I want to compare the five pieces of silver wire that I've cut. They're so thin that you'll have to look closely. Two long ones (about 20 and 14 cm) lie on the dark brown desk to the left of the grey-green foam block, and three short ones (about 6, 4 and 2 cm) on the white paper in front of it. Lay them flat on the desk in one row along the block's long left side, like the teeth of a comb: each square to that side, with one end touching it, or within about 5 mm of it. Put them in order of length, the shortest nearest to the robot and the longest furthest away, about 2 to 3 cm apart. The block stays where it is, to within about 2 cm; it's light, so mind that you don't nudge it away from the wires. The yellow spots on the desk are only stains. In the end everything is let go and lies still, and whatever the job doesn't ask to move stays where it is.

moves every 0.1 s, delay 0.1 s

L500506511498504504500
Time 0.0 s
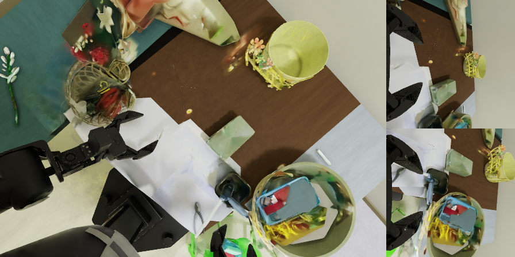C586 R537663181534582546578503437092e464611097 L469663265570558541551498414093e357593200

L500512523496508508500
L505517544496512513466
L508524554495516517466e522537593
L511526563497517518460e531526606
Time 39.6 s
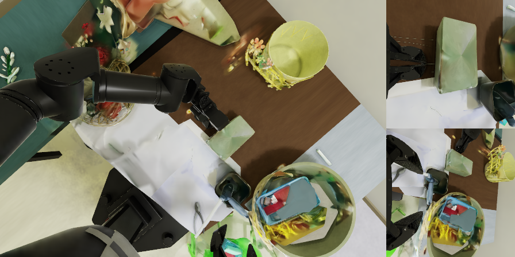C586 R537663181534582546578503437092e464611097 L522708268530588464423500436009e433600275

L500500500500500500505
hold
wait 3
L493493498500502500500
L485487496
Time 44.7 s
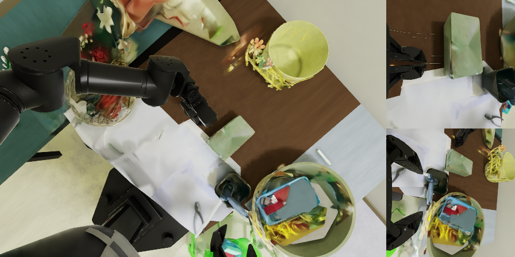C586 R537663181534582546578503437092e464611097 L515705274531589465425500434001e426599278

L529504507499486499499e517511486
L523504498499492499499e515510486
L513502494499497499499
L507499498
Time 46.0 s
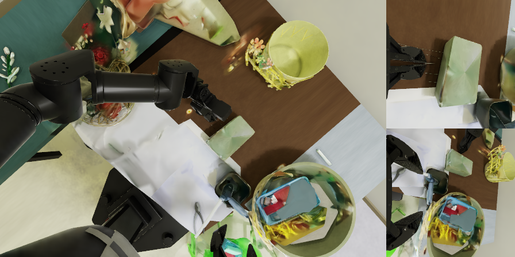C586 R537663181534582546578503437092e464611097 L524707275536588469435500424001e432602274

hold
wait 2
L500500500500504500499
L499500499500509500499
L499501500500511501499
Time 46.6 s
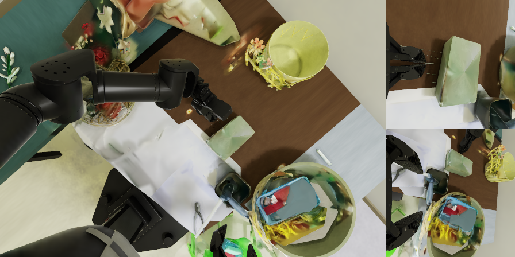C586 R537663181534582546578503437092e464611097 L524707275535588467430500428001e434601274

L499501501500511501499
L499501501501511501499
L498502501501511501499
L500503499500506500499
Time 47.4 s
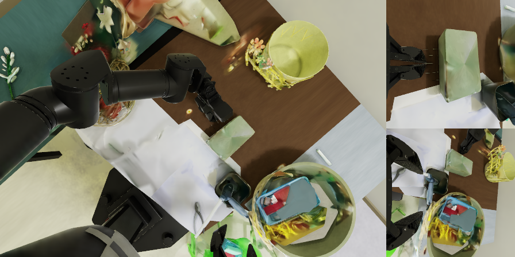C586 R537663181534582546578503437092e464611097 L525708274528588462419500442001e442600271

L498502500
L498502499
L498502499
L499501499
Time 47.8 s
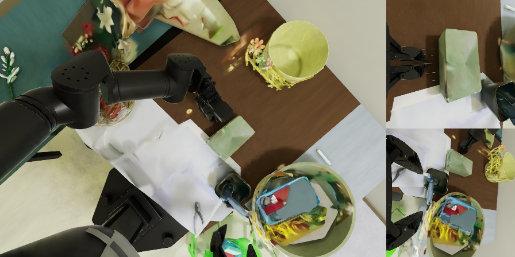C586 R537663181534582546578503437092e464611097 L525708274528588462419500442001e442600271

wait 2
L499501500500500501514
L500501500500500501514
L500500500500500500512
L501499501500500500505
hold
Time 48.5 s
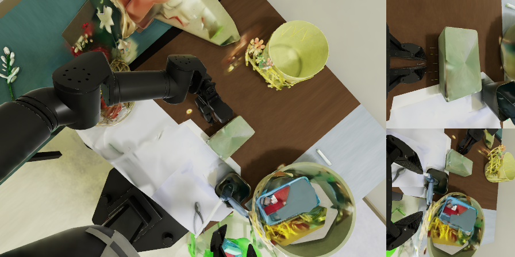C586 R537663181534582546578503437092e464611097 L525708274527588462419500442014e442600270

hold
hold
hold
L498489502500500500534
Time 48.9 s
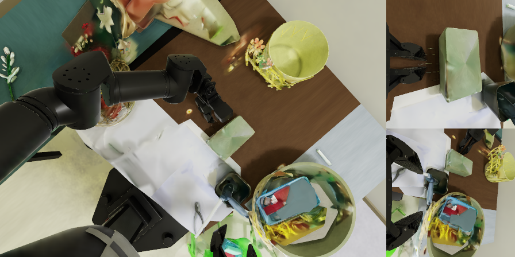C586 R537663181534582546578503437092e464611097 L525708274527588462419500442014e441600272

L495479506500500500534
L488471517500500499540
L483469524500500499540
L484474523501499500540
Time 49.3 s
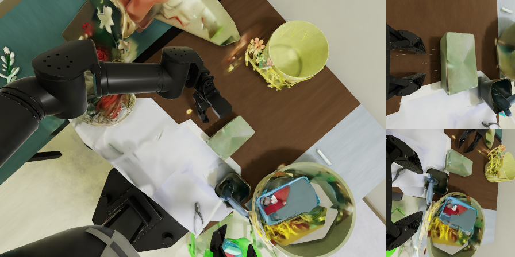C586 R537663181534582546578503437092e464611097 L520699279527588461418500442061e434597277

L490479516501500500530
L496488505500500499517
L499495503500499499507
hold
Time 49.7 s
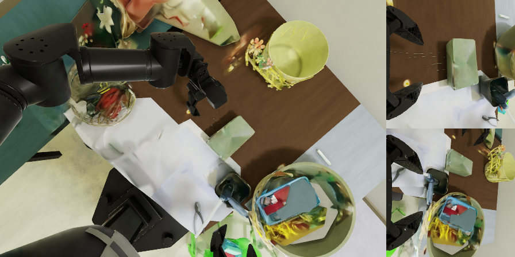C586 R537663181534582546578503437092e464611097 L518693283528588462419501442092e429594281

hold
hold
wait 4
L498502509504501504488
L497504518508502507488
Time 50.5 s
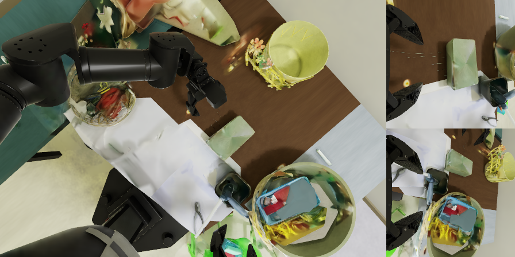C586 R537663181534582546578503437092e464611097 L517694284526590464419500442091e430593281

L498507527514503510460
L496510534519503512460
L496512532519504513460
L497514528518504513461
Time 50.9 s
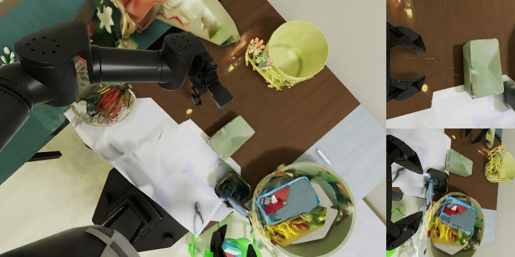C586 R537663181534582546578503437092e464611097 L515698297509599486417500445046e437592280

L498515519514503509474
L499515510509502506485
L499509506504500503495
L501502502
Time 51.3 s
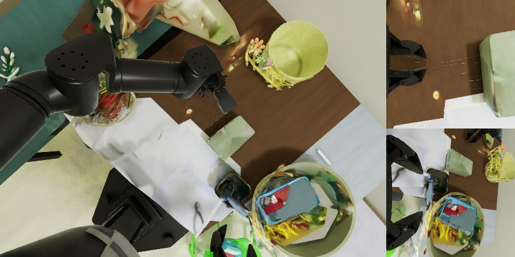C586 R537663181534582546578503437092e464611097 L514704302500600499416499447021e445593276

hold
L502499501
L502499501
L502499500
L502499499
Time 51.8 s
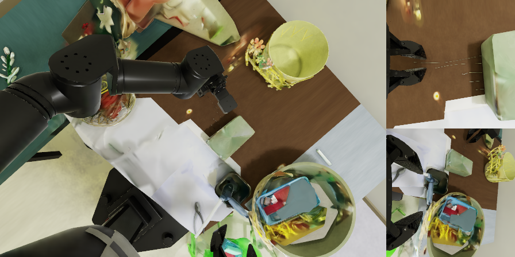C586 R537663181534582546578503437092e464611097 L514704303500600500416499446020e446593275

hold
hold
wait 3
L499505500
L499508500
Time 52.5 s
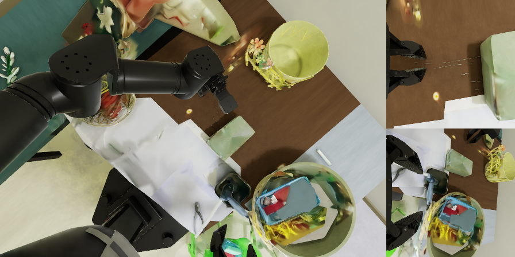C586 R537663181534582546578503437092e464611097 L515704303500600500415500447020e447593275

L498510500
L497509500
L497508500
L498509500
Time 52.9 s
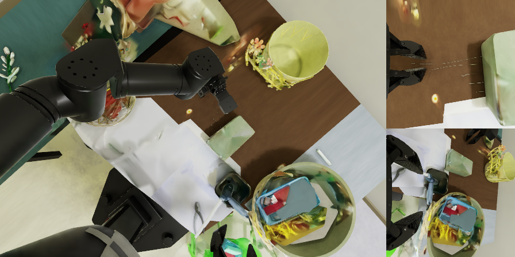C586 R537663181534582546578503437092e464611097 L515706303500600500415500447020e449594273

L498508499
L497507499
L497505499
L498503499
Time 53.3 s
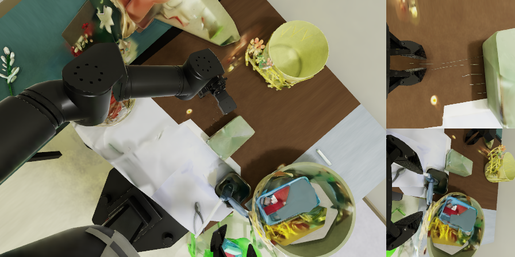C586 R537663181534582546578503437092e464611097 L514709303500600500416500446020e450595271

L498502499
L498502500
L498502500
L498501500
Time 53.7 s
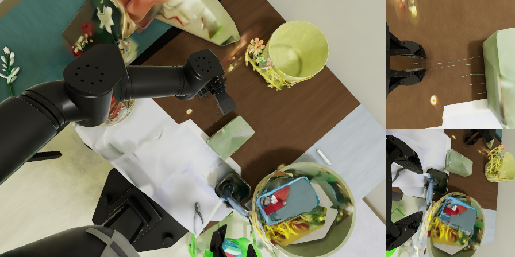C586 R537663181534582546578503437092e464611097 L514709303500600500416500446020e450595271

hold
hold
L498501501
L498501501
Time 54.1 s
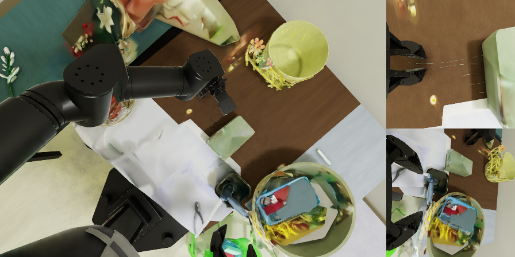C586 R537663181534582546578503437092e464611097 L514709303500600500415500447020e450595271

L498501501
L498501501
L498501501500499501479
L498501501500499501479
L498502500500499500486
L500501498
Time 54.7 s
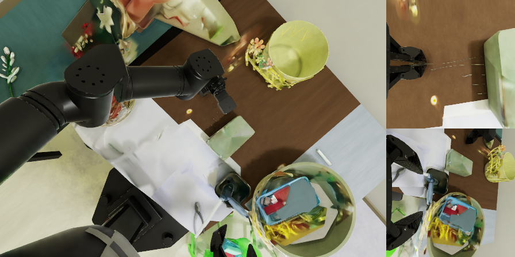C586 R537663181534582546578503437092e464611097 L514709303500600500416500446001e451595271

L500501498
L500501498
L501499499
L501497500
L503497502
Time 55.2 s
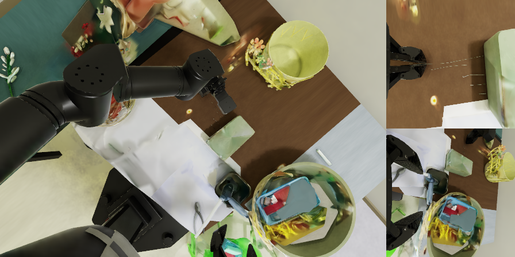C586 R537663181534582546578503437092e464611097 L514709303500600500416500446001e451595271

L505498504
L506499503
L504500500
L503500500
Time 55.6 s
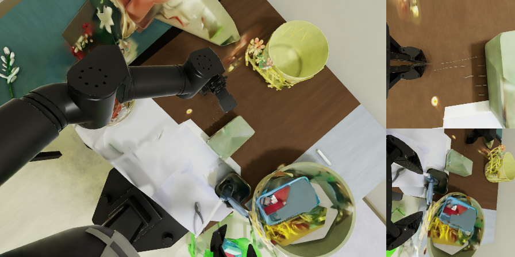C586 R537663181534582546578503437092e464611097 L514709304499600500416499445001e452595270

L503500499
L503500499
L503500499
L502500499
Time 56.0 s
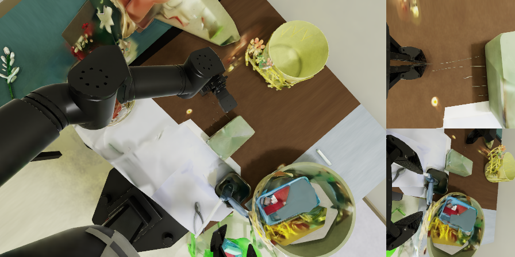C586 R537663181534582546578503437092e464611097 L515709304499600500416499445001e453595270

L502500499
L502500499
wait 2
L502499499
L503498499500501500499
L503498499
L503498499
L503499500
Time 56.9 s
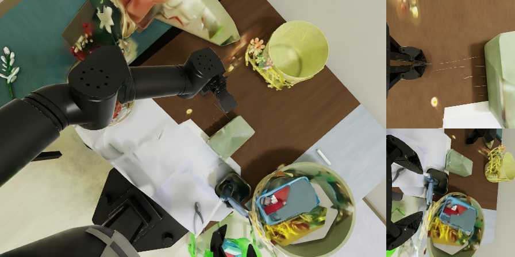C586 R537663181534582546578503437092e464611097 L515709304500600500416499446001e453594269

L502499500
L502498500
L502498500
hold
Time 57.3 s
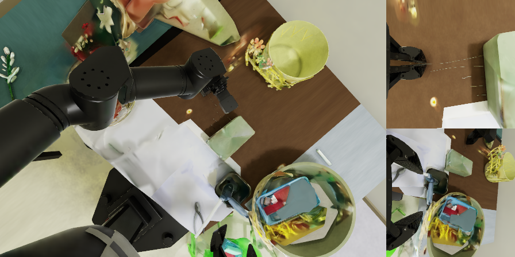C586 R537663181534582546578503437092e464611097 L516709303500600499416499446001e453594269

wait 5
L500500500500500500514
L500500500500500500514
L500500500500500500512
L500500500500500500505
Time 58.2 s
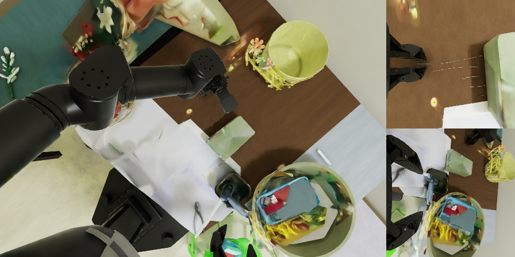C586 R537663181534582546578503437092e464611097 L516708304500600500416500446013e453594269

hold
hold
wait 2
L498490503500500500534
L495479506500500500534
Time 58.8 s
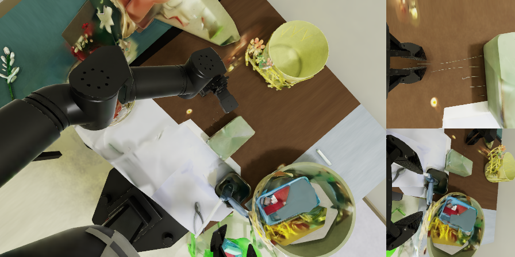C586 R537663181534582546578503437092e464611097 L515707304499600499416499446021e451593272

L489472516500500500540
L485470522500500499540
L487474521501500499540
L491478514500500499531
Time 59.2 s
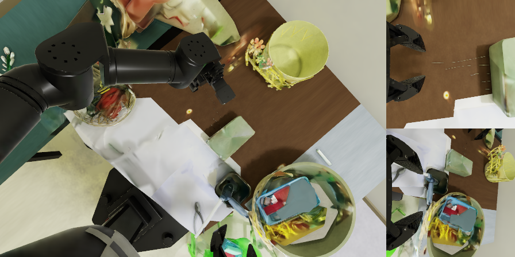C586 R537663181534582546578503437092e464611097 L509696312499600500416499446075e442589280

L498488504500501500517
L500495502500500500507
L502500498
L502500497
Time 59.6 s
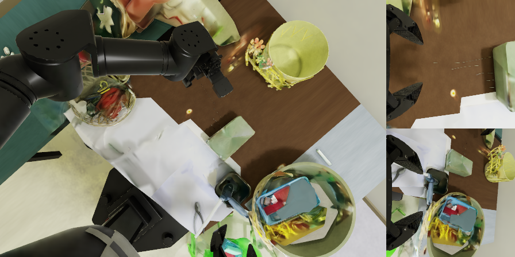C586 R537663181534582546578503437092e464611097 L508693314499600500416499446092e439587282

L502500497
L502500498
L501500498
hold
hold
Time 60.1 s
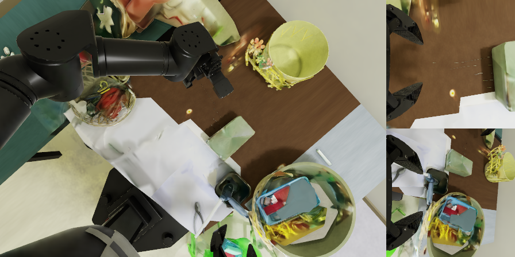C586 R537663181534582546578503437092e464611097 L509693313499600500416499446092e439587282

hold
hold
hold
hold
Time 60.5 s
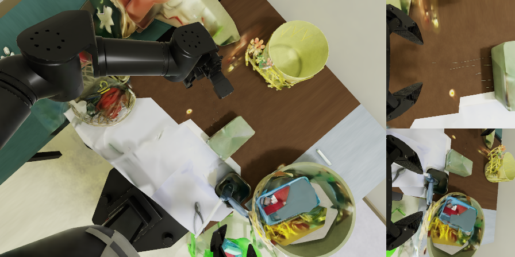C586 R537663181534582546578503437092e464611097 L509693313499600500416499446092e439587282

hold
hold
hold
hold
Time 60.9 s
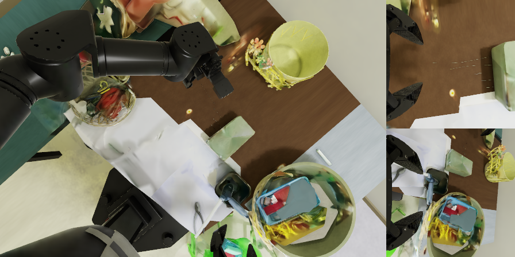C586 R537663181534582546578503437092e464611097 L509693313499600500416499446092e439587282

hold
hold
hold
hold
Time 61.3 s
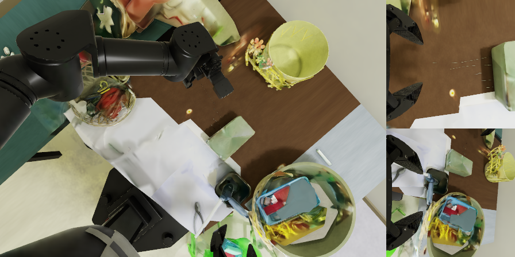C586 R537663181534582546578503437092e464611097 L509693313499600500416499446092e439587282

done
